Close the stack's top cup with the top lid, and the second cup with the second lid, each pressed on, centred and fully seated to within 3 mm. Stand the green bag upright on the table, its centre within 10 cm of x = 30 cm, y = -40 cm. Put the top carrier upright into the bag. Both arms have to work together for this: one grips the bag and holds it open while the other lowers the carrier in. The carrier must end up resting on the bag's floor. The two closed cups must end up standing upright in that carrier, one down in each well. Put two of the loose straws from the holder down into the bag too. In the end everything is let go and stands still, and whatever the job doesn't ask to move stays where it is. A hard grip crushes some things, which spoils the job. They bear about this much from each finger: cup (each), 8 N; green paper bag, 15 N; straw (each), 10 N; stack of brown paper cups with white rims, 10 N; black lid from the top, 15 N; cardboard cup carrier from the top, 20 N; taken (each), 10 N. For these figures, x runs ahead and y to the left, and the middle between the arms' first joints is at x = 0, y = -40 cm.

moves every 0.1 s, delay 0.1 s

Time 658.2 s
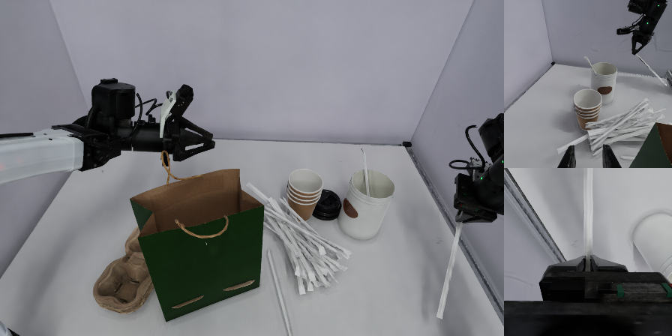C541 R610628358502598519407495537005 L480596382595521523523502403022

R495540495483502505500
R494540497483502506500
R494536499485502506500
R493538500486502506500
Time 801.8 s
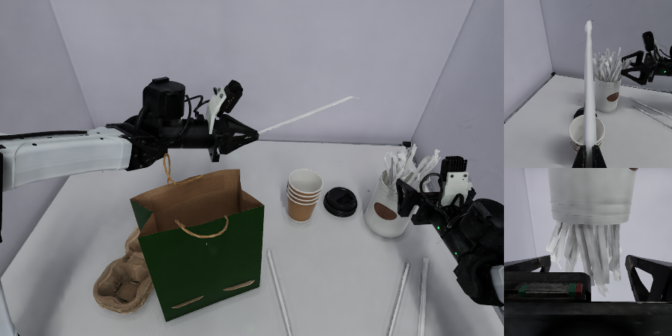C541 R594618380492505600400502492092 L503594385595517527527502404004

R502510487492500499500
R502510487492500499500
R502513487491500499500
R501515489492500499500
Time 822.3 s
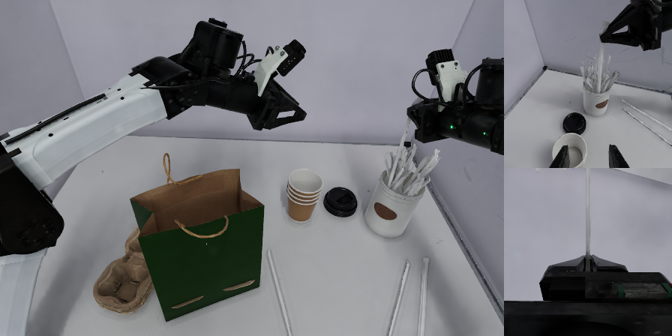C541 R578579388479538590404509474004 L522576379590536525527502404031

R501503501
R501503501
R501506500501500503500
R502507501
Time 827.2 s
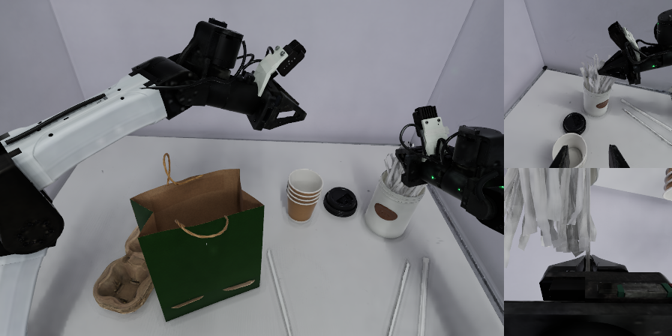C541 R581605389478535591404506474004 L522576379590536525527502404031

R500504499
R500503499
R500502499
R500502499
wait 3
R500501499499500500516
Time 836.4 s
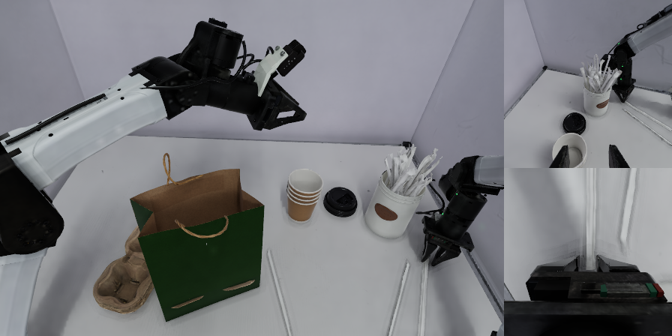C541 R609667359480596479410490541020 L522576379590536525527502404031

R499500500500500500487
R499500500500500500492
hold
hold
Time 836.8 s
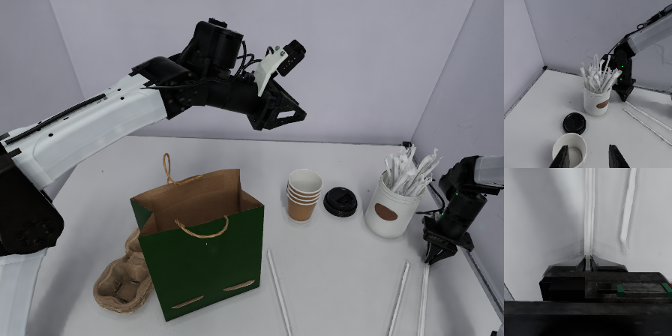C541 R609667359480596479410490541005 L522576379590536525527502404031

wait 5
R497489494502499499500
R494478488504499499500
R491462482508498497500
R488448478512497496500
R487439481518495494500
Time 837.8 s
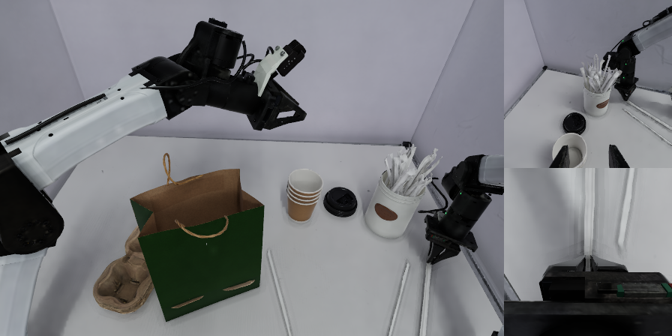C541 R608662356481597483409489540005 L522576379590536525527502404031

R488438484521494493500
R489441485521494492500
R491444486521494491500
R492445487522494491500
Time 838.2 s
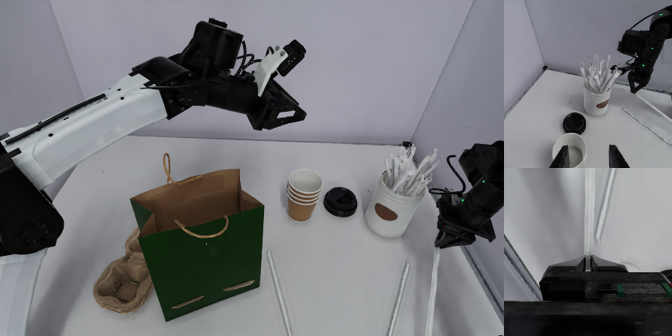C541 R604641354486599506406484531005 L522576379590536525527502404031

R493446488522495490500
R492444492522495490500
R490442498523495490500
R488435508525496490500
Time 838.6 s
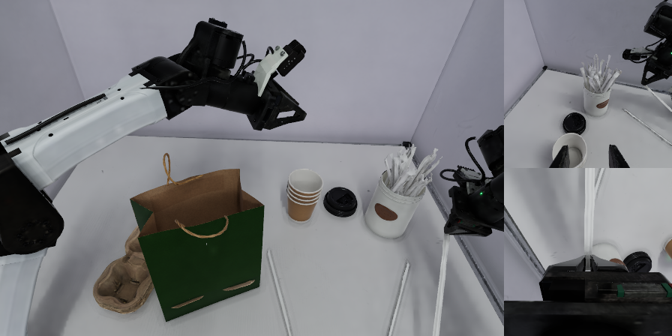C541 R599624350490596527403485520005 L522576379590536525527502404031

R487428515527497490500
R485426521527498490500
R484427525526499491500
R484429529525500492500
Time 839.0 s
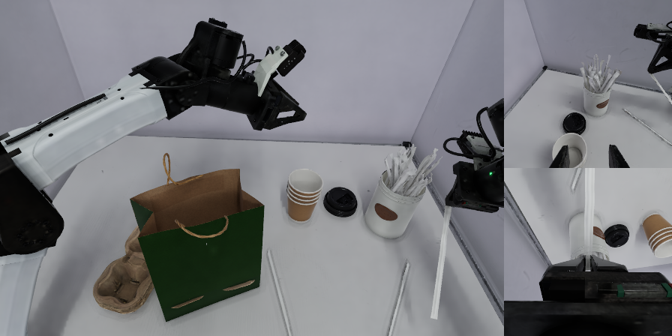C541 R592604353493588548401488508005 L522576379590536525527502404031

R484431532524501492500
R483432535523502493500
R482432536523502493500
R482430536523502493500
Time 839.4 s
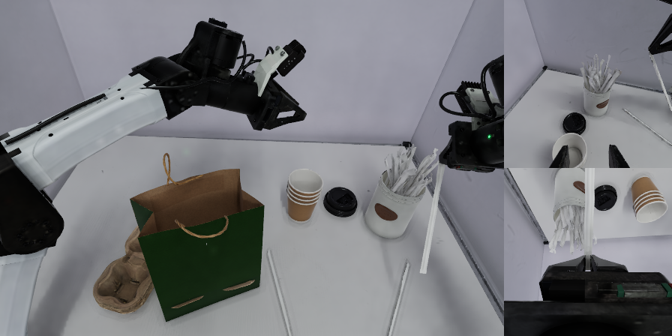C541 R584584361494577564400493500005 L522576379590536525527502404031

R482428535524502493500
R482428534524501493500
R482428533525501493500
R490440535527500492500
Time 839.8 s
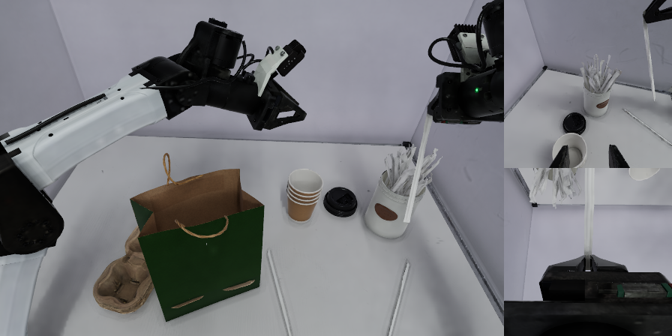C541 R575565370494563577400497495005 L522576379590536525527502404031

R498451538529499492500
R505466534527500493500
R507471530524500495500
R510469522523501497500
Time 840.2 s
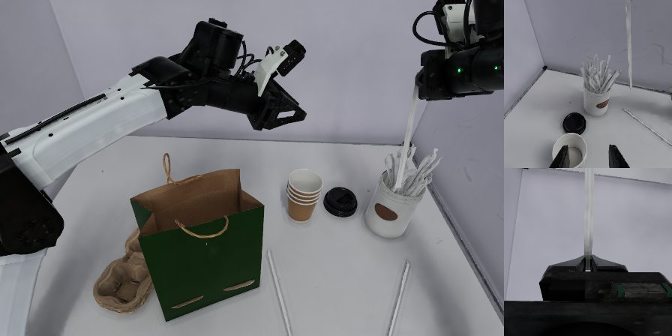C541 R571558379494551586401506489005 L522576379590536525527502404031

R511465517522501499500
R510467513521501500500
R509469512520500501500
R508473512519500501500
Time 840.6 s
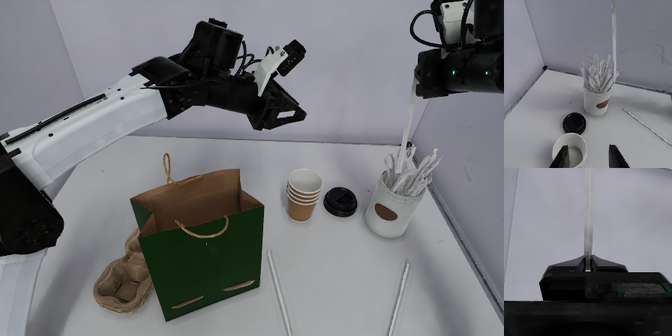C541 R573557384495542590401512489005 L522576379590536525527502404031

R506474509516500502500
R505474506514501502500
R504474503513501503500
R505476502511501503500
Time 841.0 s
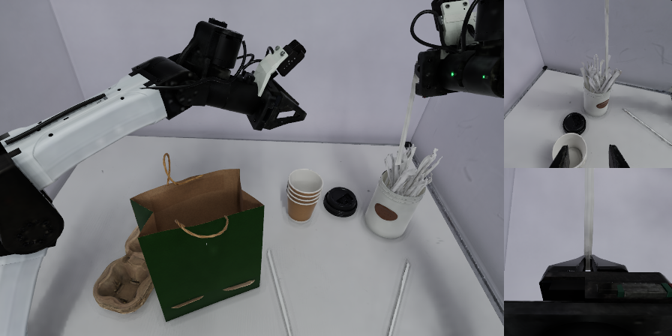C541 R573556386494537593402513489005 L522576379590536525527502404031

R505478501510502503500
R506479500510502503500
R505481500509502503500
R505484501508502502500
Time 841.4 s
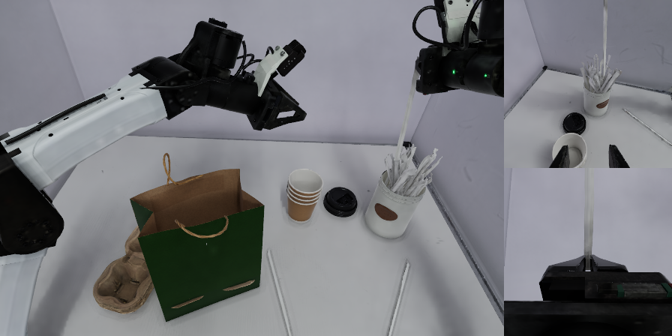C541 R573554386494534594401513489005 L522576379590536525527502404031

R503487502506501502500
R501494503503501501500
R500500503
R500503502
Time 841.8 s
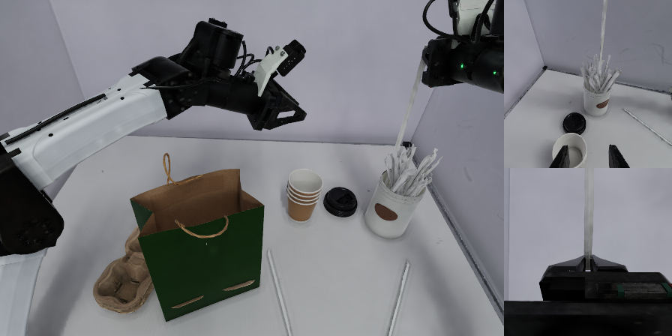C541 R574549386493527596401511490005 L522576379590536525527502404031

R500504502
R500504501
R500504501
R500504501
R499504501
R499504501
R499504501
R499504501
R499504501
R499504501
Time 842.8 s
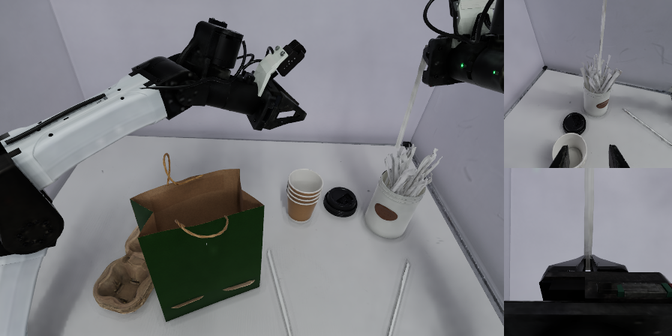C541 R575549387494527596401511491005 L522576379590536525527502404031

R499503500
hold
hold
hold
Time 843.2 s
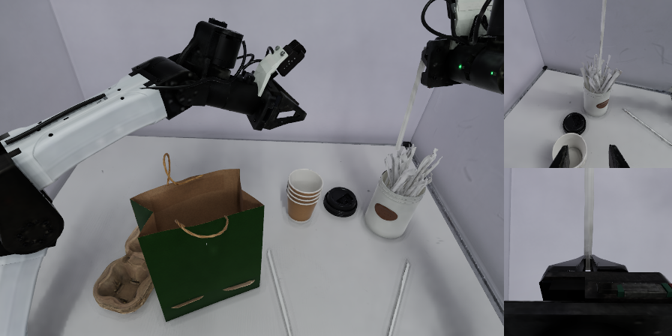C541 R574550387494528596401511491005 L522576379590536525527502404031

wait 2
R502507506
R504516512
R505524512
R505523510501500501500
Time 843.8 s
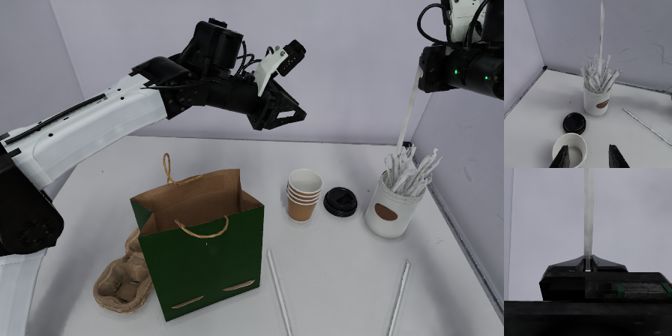C541 R575555388496531595401512492005 L522576379590536525527502404031

R502516504504499502500
R501507499507498503500
R502495497509498503500
R503490496509498504500
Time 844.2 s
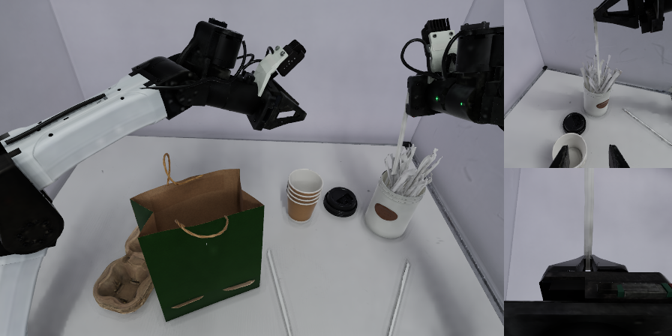C541 R576568391498536593401514492005 L522576379590536525527502404031

R502488497509498504500
R502493497508498503500
R501493497507498502500
R501492498507498502500
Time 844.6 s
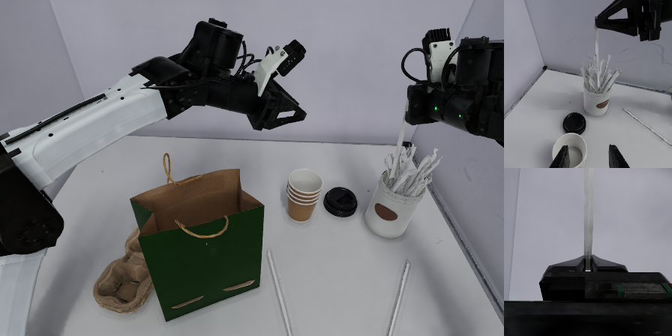C541 R577571390498535594401513493005 L522576379590536525527502404031

R501489498507498502500
R502489497507498502500
R502490497507498502500
R502491497507498502500
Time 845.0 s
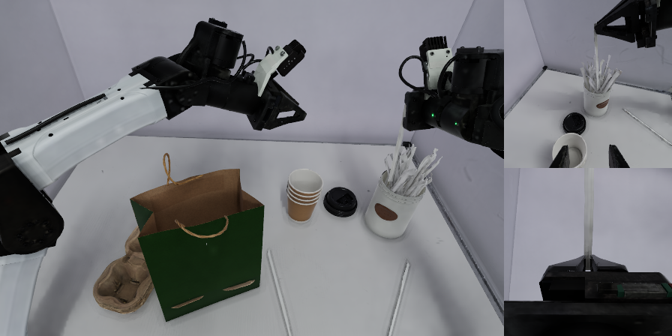C541 R577574391497534594401513493005 L522576379590536525527502404031

R501491497507498502500
R501488497506498502500
R500485497506498502500
R500482497506498502500
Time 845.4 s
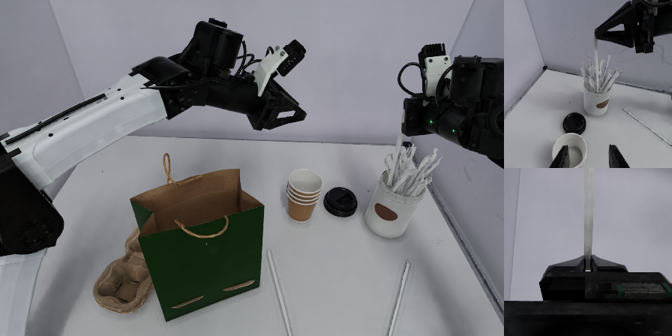C541 R577577390498534594401513493005 L522576379590536525527502404031

R501482497506498502500
R501483497506498502500
R501483497506498502500
R500484497506498502500
R500489498504499501500
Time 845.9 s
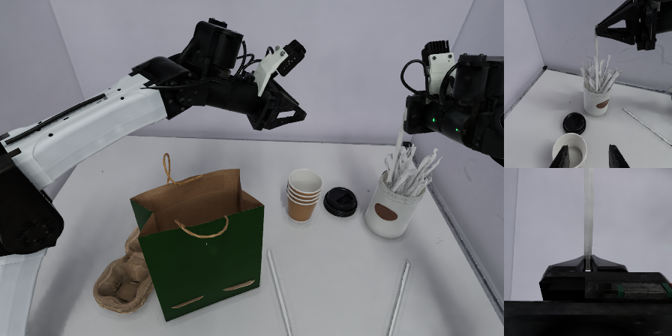C541 R578574390496531595401512492005 L522576379590536525527502404031

R499496500
R499503501
R499505502
R500505502
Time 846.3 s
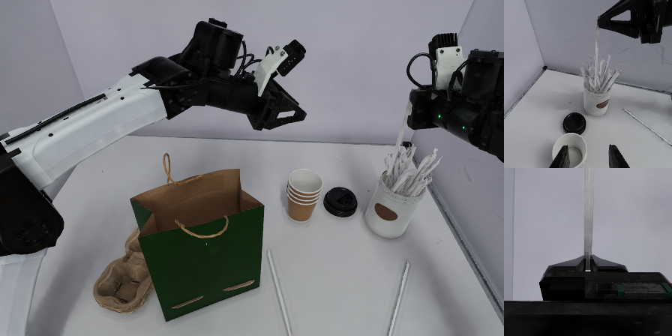C541 R578571389495527596401511492005 L522576379590536525527502404031

R499505502
R499505501
R499505501
R500505501
R500504501
R500503501
R500503501
R500502501
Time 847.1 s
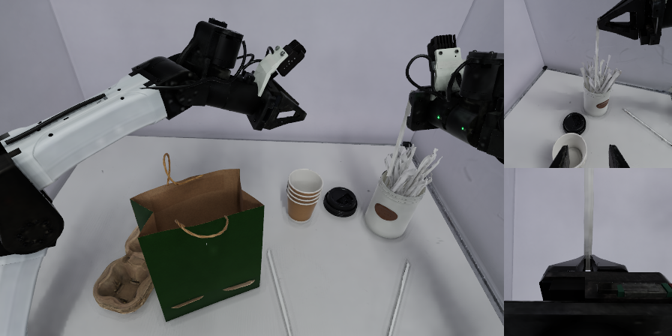C541 R578572390495528596401511492005 L522576379590536525527502404031

hold
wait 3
R500503500
R501506500
R501508500
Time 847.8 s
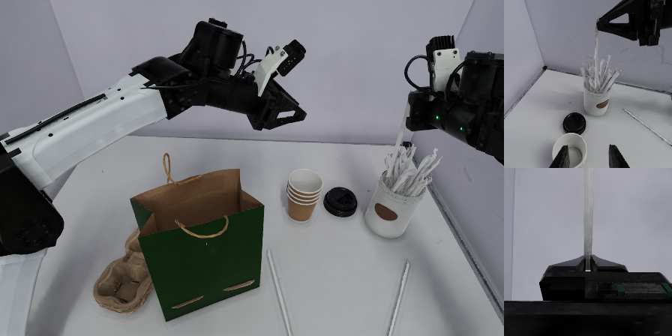C541 R577573390495529596401511492005 L522576379590536525527502404031

R501508500
R502504500
R502499500503500502500
R503497499504500502500
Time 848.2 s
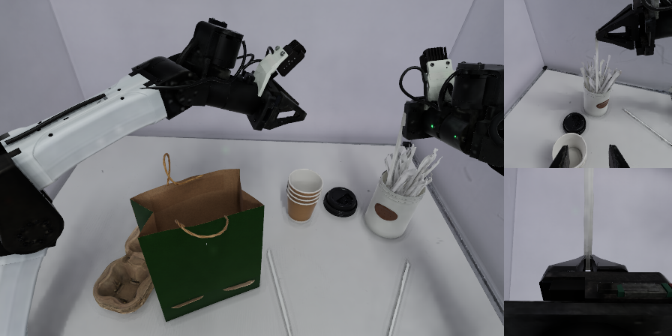C541 R578578390496532595401512492005 L522576379590536525527502404031

R503495499504499502500
R502497498504499503500
R502496497504499503500
R502495497505500503500
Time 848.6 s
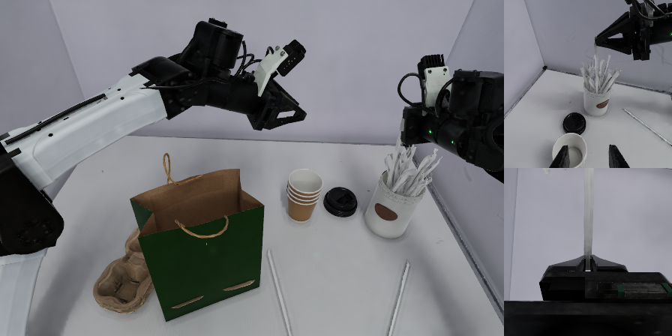C541 R578581390496533594401512491005 L522576379590536525527502404031

R502492496505500503500
R503490496506500503500
R503490496506500503500
R503491496506500503500
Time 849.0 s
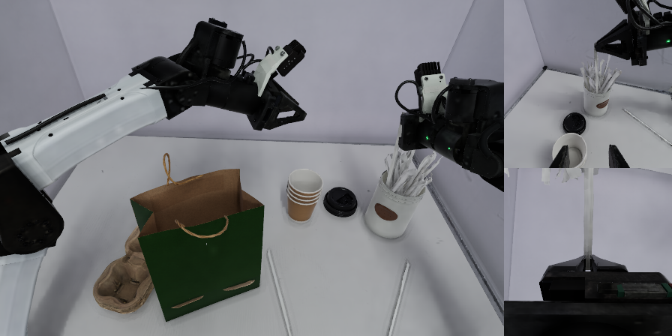C541 R578585390495534594401512491005 L522576379590536525527502404031

R503493497505500503500
R502493497505500503500
R503493497505500503500
R502493497505500503500
